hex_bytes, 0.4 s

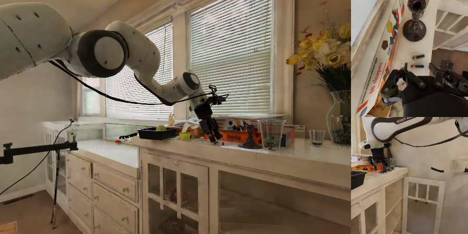R 181 133 762, 37 90 -21, -52 2 -85, 76. Camera 152, 0 4 100, 100 1 0

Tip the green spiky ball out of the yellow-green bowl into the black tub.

8DE7FA5FA84B7FC84F255
